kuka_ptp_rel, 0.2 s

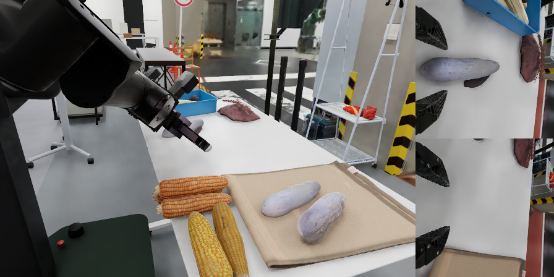R joints -37 -65 79 -127 -79 9 -45, 396 -132 70, 66 27 -70, 32 -95 -7, 74. L joints -27 48 -86 -124 72 -13 87, 338 148 39, 67 20 -71, 28 -96 -1, 74. Camera 189 -874 426, 26 88 -40, 96 -28 0

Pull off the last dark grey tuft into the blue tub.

R: PTP_REL {A1 1.05, A2 8.02, A3 1.41, A4 -0.24, A5 1.92, A6 1.15, A7 -8.33}
R: GRIP(78.4)
L: PTP_REL {A1 -4.56, A2 10.19, A3 0.65, A4 -8.99, A5 5.77, A6 8.18, A7 -7.45}
L: GRIP(74.1)
